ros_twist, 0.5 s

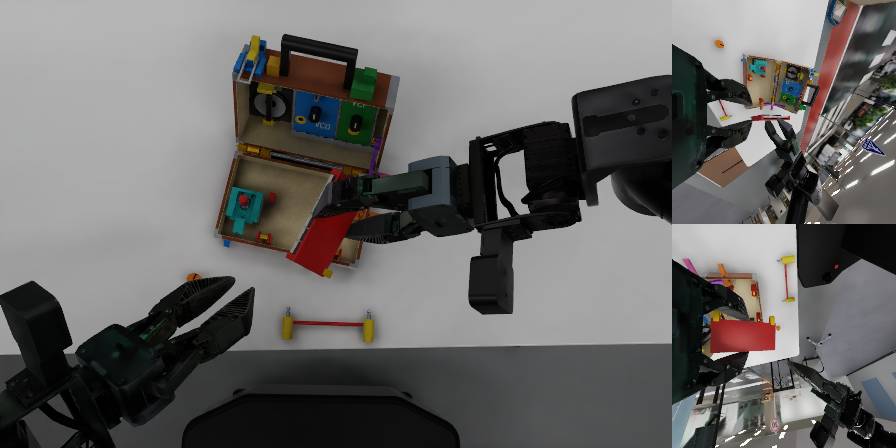R 422 -2 178, -10 83 -54, 22 55 80, 59. L 336 93 221, 58 -63 -52, -37 -77 52, 30. Camera 303 -1 843, 17 -1 -98, 2 -100 2

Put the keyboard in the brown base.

right_twist: {linear: {x: -0.003, y: 0.035, z: 0.014}, angular: {x: 0.07, y: -0.11, z: 0.11}}
right_gripper: {position: 0.018}
left_twist: {linear: {x: 0.000, y: 0.000, z: 0.000}, angular: {x: 0.00, y: 0.00, z: 0.00}}
left_gripper: {position: 0.030}
